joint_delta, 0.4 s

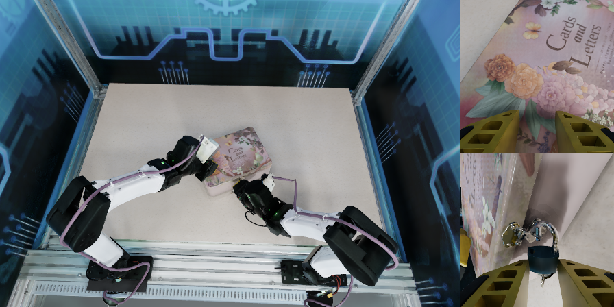R joints 46 81 23 20 9 83, 258 -68 57, 64 45 -61, -34 -55 -76, 23. L joints -36 94 52 -3 3 3, 342 38 98, 53 -47 -71, -66 -75 0, 31. Camera -121 -44 965, 50 1 -87, 3 -100 0

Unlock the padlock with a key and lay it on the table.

R499501502518498496489 L500502493478493493501
